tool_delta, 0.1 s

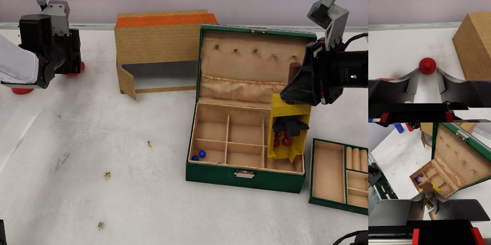R 190 496 532, -74 45 49, 62 19 76, 18. L -281 642 799, 5 40 91, 100 0 -6, 46. Camera 699, 1 74 67, 100 -1 0

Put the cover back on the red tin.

R508501494499506493487 L499498500501500499501
